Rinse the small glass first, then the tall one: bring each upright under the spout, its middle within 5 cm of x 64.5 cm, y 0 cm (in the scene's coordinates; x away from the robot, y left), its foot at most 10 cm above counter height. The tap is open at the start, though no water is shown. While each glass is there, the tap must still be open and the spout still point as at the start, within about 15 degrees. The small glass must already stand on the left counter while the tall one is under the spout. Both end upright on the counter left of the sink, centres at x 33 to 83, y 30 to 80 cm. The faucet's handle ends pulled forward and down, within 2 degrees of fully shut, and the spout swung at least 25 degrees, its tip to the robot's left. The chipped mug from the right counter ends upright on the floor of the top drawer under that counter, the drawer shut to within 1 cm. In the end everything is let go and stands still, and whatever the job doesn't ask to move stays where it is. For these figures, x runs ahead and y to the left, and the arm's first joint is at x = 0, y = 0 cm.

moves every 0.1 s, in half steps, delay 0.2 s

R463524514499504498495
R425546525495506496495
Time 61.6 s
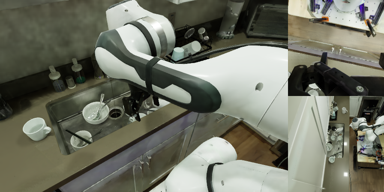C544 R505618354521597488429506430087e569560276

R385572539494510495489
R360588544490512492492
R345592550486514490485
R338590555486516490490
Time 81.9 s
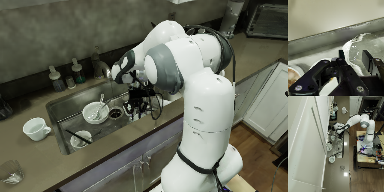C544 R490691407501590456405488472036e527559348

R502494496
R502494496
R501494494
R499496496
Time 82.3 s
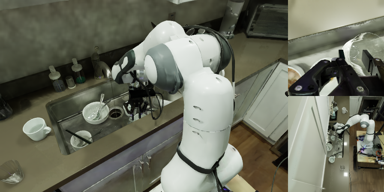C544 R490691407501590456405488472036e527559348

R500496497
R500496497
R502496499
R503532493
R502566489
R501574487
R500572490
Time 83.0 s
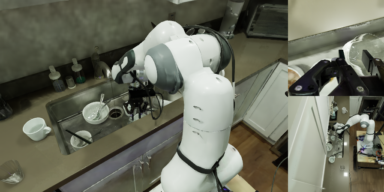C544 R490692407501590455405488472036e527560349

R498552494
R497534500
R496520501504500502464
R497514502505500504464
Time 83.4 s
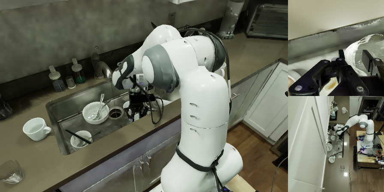C544 R491699405502589454405488472036e526561352

R497512502504500502468
R496512501504502502478
R497510500502502503488
R498510497502502503493
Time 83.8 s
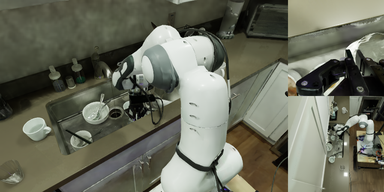C544 R491699406502589455405488471007e526562352

R493466500502504503493
R487424502504506502493
R485380503504520502493
R482342503504532502493
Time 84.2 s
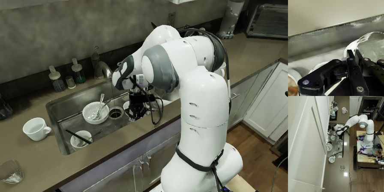C544 R490698406502590456405488471007e527560350

R488338501505556504493
R494350502506576505493
R497374502506588505493
R496394501503594505493
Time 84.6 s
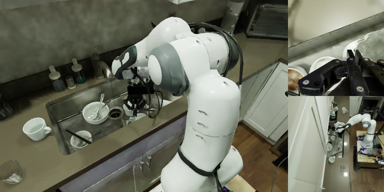C544 R488679410492592461401488491007e531555341

R477424516502594506493
R457446533500594507493
R434476556499594508493
R417498573497592509493
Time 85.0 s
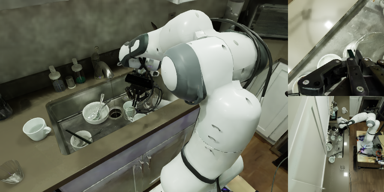C544 R486667413474592472408485536007e536551332

R404518586495590511493
R393532594492586513493
R400534587491574511493
R410528580492562510493
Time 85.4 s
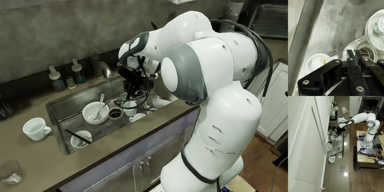C544 R475669424460591487434481572007e535552333

R433512561493542507493
R453496540495526506493
R468486527496514505493
R475482520497510507493
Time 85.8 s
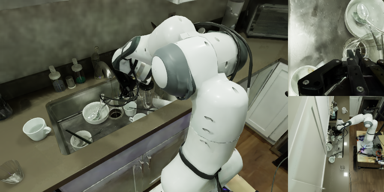C544 R467674432456590495452482586007e531554339

R477480516499508506493
R478482513498506504493
R481486511
R486492508
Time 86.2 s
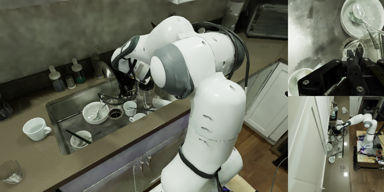C544 R466673433455589496455481588007e530555340

R492498503
hold
R503504498
R502502496
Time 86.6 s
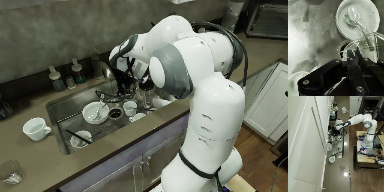C544 R463672435454589497457481588007e530555340

R502498496
R500498497
R500496497
hold
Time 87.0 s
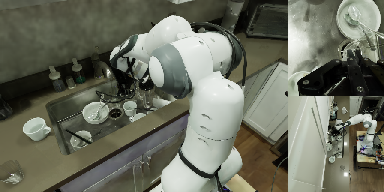C544 R464672434454589496457482588007e530555341

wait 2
R523482460502494496493
R543466421501490492493
R551444374502478486493
R556428339505470482493
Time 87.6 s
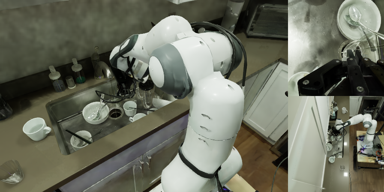C544 R464671432455589494455483588007e531554337

R517416318507456485493
R480412311506444488493
R445418319507436493493
R426428335508432494493
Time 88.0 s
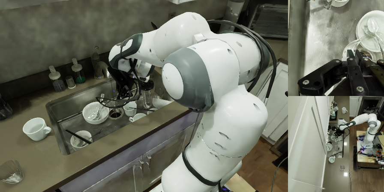C544 R465660411461591485438486577007e537550324

R420444351509436496493
R418456365508440494493
R415466374507446495493
R408472382507452495493
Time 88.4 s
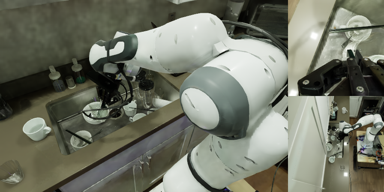C544 R450649385468591475416485552007e540548312

R404478387508458497493
R399484390506464498493
R393490392505470497493
R387496394502474496493
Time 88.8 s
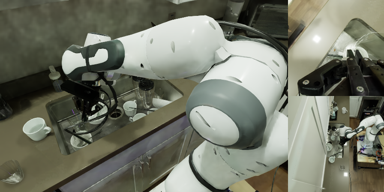C544 R435644364474592470406484531007e539548310

R383502396502478496493
R380504401502480496493
R389514414503482498493
R398522430503484498493
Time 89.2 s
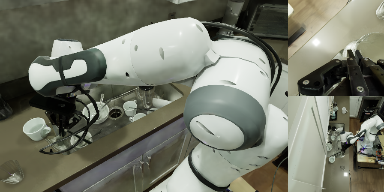C544 R419642345479592466403485518007e534549311

R426544464504492499493
R450560491504496499493
R473568514506500498493
R489566522507502500493
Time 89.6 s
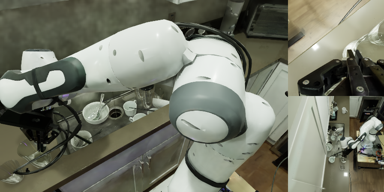C544 R408646333482591464402485511007e527550316

R493548522507502500493
R497532517508500501493
R500518514508500501493
R502512513509500503493
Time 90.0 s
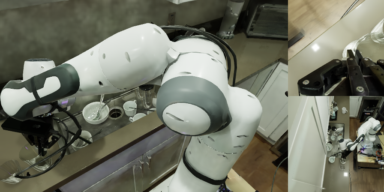C544 R406653335483591463402487512007e524551319

R502510513509500503493
R502510513508498501493
R504510509508498501493
R503506505
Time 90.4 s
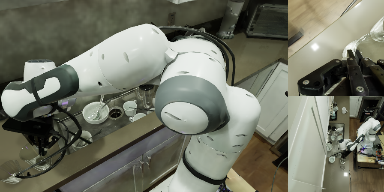C544 R406653336482592465402486512007e523551319

R504504502
R507504500
R508504501
R507504503
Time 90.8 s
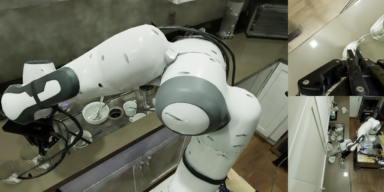C544 R406654336482593467402484511007e523551319

R507504503
R506504501
R503504500
R503504500
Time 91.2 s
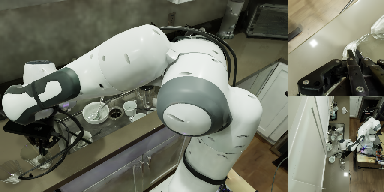C544 R406654336481593467402484511007e524551318

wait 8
R502502499499500498529
R502502499499500498529
R502502499499500498527
R493494497498500501518
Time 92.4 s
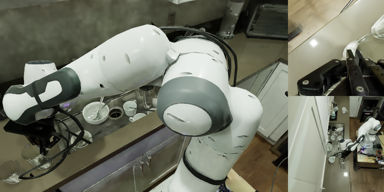C544 R407655337482593467402485511018e524551318

R492448506501500502509
R493408515
R504384544511496502500
R516374572521494502500
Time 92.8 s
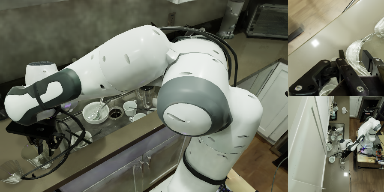C544 R408653337483593467402485511036e525550318

R535396612537488504500
R548420642548484503500
R555434656556480503505
R555440659556478503505
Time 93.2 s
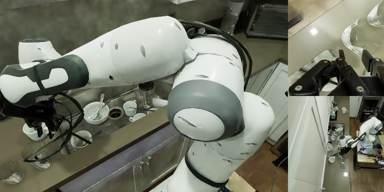C544 R412638352483597482401483502036e530549314

R549438658557476504505
R548438657556476507500
R547440655557476509500
R550444653557476509500
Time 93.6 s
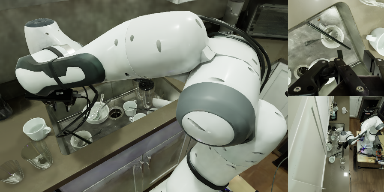C544 R420629378484598509402485486043e534548312

R550448653556476507500
R548450652553476507500
R543454656551476506505
R538458656549476507505
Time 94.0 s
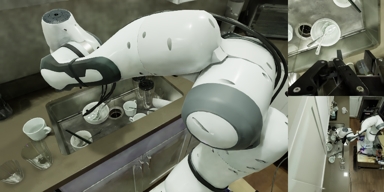C544 R428622403479591535405489471043e537548310

R531464659545478508505
R523472662540478509500
R512482667535478508500
R502490674530478508500
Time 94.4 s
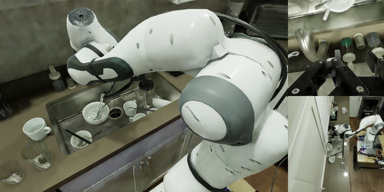C544 R436616428472580553409495460049e537548314

R493494678527480508500
R483492682526482509500
R477492667521484510500
R476492654519484509500
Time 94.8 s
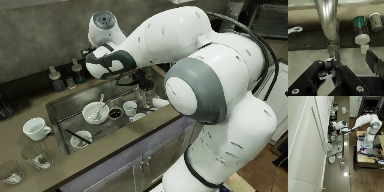C544 R440616452465571561413499451049e533550324

R472490607513488508500
R471488567507494507500
R470484533505496507500
R471482515503496505500
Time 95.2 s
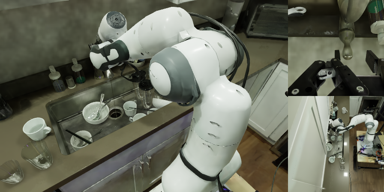C544 R441617469461566564416501446049e529553335

R477482509502498506500
R481486508502498506500
R484490509
R489496508
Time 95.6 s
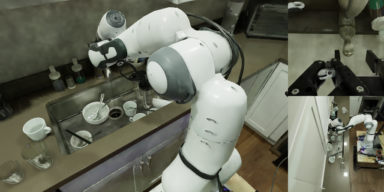C544 R439615470459565564416500445049e528554337

R495500506
R498502504
hold
hold
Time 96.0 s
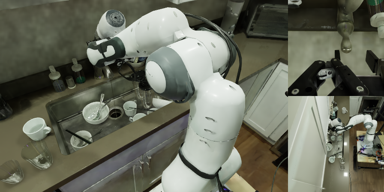C544 R437615471458564564416500445049e527555339

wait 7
R493520517
R482540537
R475554554
R470560565
R474546557
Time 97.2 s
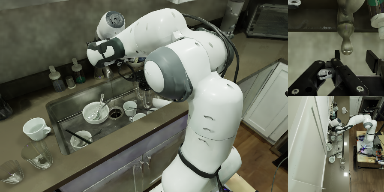C544 R436618473458565563417499445049e525556341

R482530544
R489512530
R494500519
R496496512503500498460
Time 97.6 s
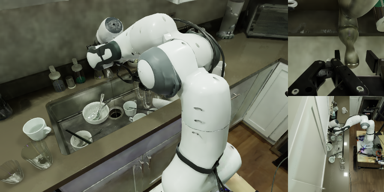C544 R433625479457565563417498445049e522560347

R499498508502500499460
R500502507500500497460
R500504507500500497464
R500506507500500497474
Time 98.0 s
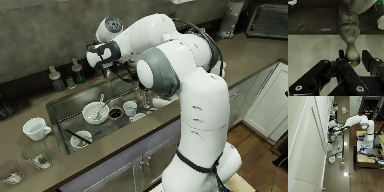C544 R433624480457564563416498445026e522560348

R500506507500500497474
R508510497511500505474
R515516487518500512490
R521522478524502517490
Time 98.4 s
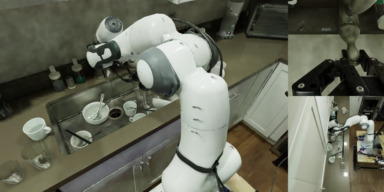C544 R433624480457564564417499445025e522561348

R528528471525502519490
R532534463521502517490
R536536460517502517490
R531534464511502512490
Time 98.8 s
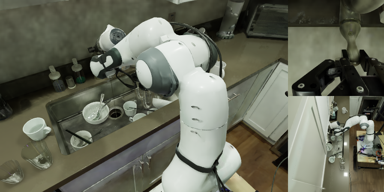C544 R433624480451549572417499445025e521561349

R529532468505502507490
R525528473
R523526474
R522524475
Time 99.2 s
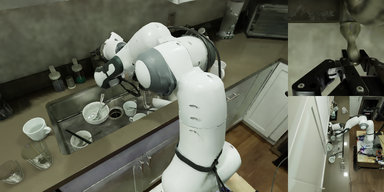C544 R435626478449541575417498445025e521562350

R521524478
R521524478
R521524478
R521522478
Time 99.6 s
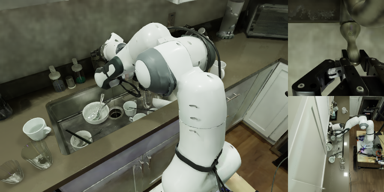C544 R435626478449541576417498445025e521562350

R518520480494502499490
R516518481494500499490
R516518481494500499490
R516518481494502499490
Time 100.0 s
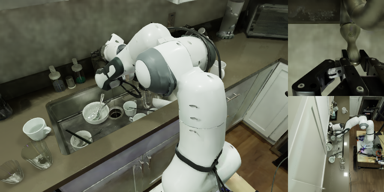C544 R435626477449541576417498445025e521562350

R516518481494502499490
R516518481494502499490
R516518481494502499490
R516518481494502499490
R516518481494502499490
R516518481494502499490
R516518481494502499490
R516518481494502499540
R518518480494502499540
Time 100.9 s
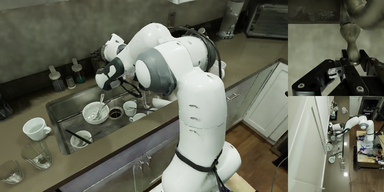C544 R435626477448541576417498444025e521562350

R518518480494502499540
R509498484497500502540
R508480463487500492540
R514476439475500481534
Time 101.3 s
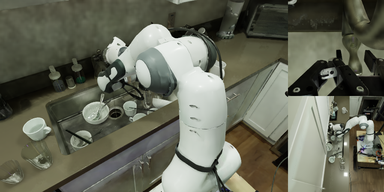C544 R438632475450544575416498445053e522561348

R520492413461500469525
R522502395453502464516
R509528401455504470507
R495554416458508475500
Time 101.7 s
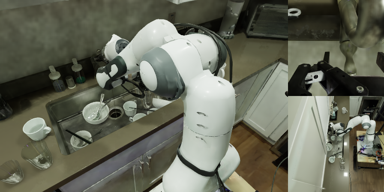C544 R441632466457561566416500446087e525556340

R469562441469512480500
R445556463477516484500
R411528481489520491500
R384502498497524495500
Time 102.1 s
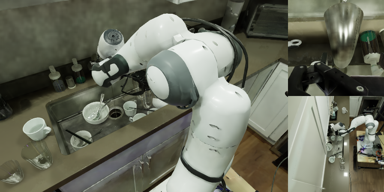C544 R441640452468578554413499451087e526553333

R372492512500524497500
R367492522504522499500
R394492533504516499500
R419494537506510498500
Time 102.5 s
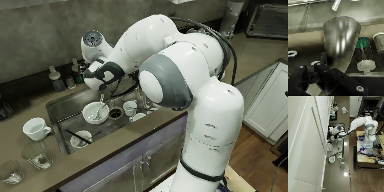C544 R429641448476580555408498462087e521555334

R443494537506506498500
R460494533506502498500
R465494527
R466492521
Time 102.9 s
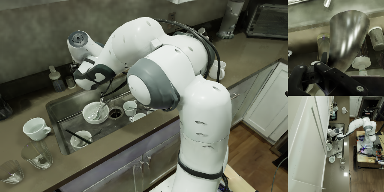C544 R423641450478580556406498466087e516557336

R467494518
R467494518
R468492517
R473490514
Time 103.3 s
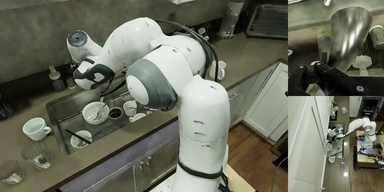C544 R422641451479580556406499466087e515558337

R481488511
R491488509
R499488506
R502490503
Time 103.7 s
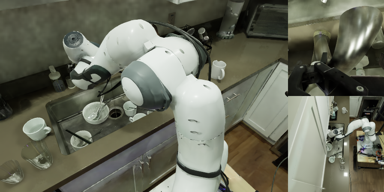C544 R418641452479579557406500466087e513559338

R503492500
R503498498
R504502495
R504502495
